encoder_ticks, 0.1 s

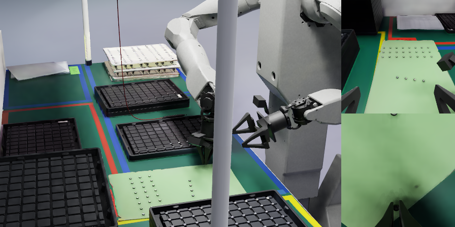R joints -62 -22 105 103 -120 -37 -59, 386 102 30, 13 13 -98, 68 -73 -1, 7. L joints -50 4 9 -140 8 19 5, 334 270 190, 95 -2 -32, -2 -100 0, 89. Camera 916 1650 891, -23 -89 -39, -97 25 0
1341,1794,3238,3219,686,1629,1373,7,1479,2091,2152,460,2135,2264,2100,89

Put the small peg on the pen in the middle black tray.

1298,1750,3248,3257,661,1635,1377,3,1479,2091,2155,459,2136,2264,2100,89
